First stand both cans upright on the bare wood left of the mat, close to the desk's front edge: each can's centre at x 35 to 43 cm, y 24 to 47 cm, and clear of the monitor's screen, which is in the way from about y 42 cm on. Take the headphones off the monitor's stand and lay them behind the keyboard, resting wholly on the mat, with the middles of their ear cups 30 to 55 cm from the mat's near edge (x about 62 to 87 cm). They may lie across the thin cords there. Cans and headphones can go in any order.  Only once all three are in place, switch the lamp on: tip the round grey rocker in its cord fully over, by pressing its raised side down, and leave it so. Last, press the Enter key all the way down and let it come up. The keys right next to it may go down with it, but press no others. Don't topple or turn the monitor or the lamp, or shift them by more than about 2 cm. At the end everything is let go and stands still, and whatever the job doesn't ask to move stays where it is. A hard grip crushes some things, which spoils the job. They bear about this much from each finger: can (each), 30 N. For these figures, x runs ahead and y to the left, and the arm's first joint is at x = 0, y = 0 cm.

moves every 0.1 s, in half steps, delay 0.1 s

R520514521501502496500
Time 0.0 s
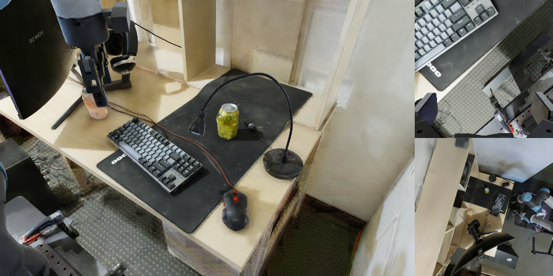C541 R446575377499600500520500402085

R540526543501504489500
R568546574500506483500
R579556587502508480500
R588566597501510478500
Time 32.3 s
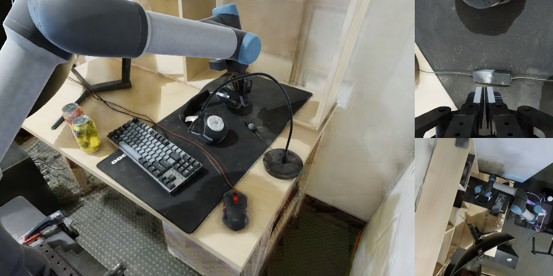C541 R533632451522593472465534587004

R528522478496502512500
R514508491
hold
hold
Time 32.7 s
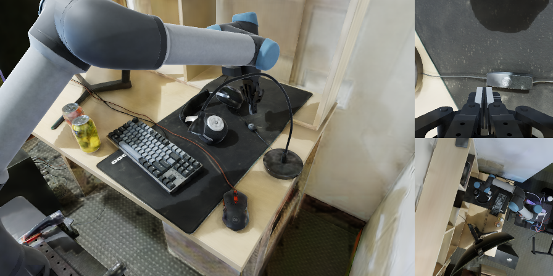C541 R538637447514594469463534586002

hold
R500520500
R499542498
R497558499
R497558497
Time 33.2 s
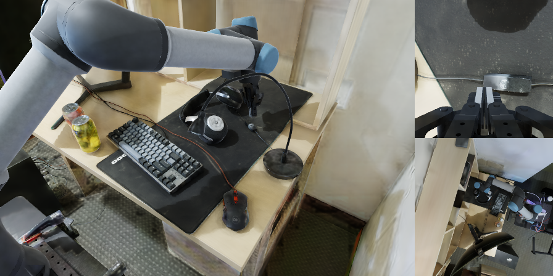C541 R538640447514594469463534586002

R497542499
R497528499
R499516498
R499516498
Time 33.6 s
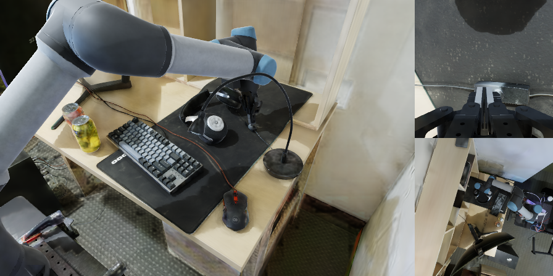C541 R538647447514594469463534586002

R497516499
R497516499
R497512499
R497508499
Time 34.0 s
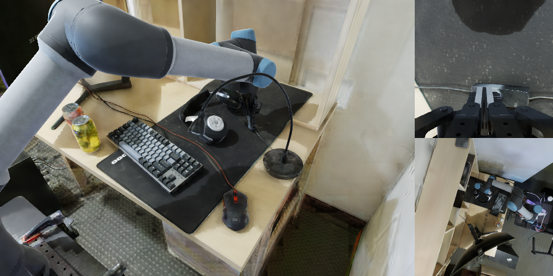C541 R538649447514594469463534586002

R497508499
R497508499
R497508499
R497508499
R497508499
R497508499
R497508499
R497508499
R497508499
R497508499
R497508499
R497478499
R497450497
R476420481504510492499
R457408466509520482499
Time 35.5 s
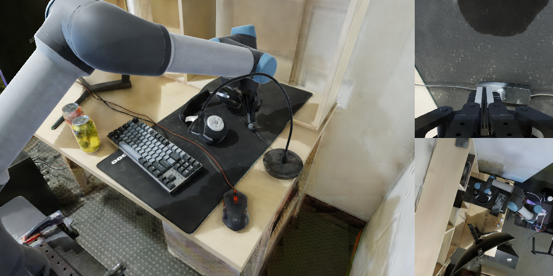C541 R537645447514594469463534587002

R434400449513532470499
R424400444516538465499
R410414436517544469499
R405428431518546473499
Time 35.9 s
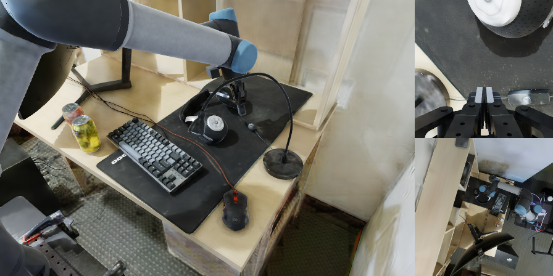C541 R525629437524593472487532594002

R395460428519548483499
R390480426520548489499
R386502427520548497499
R386506427521548499499
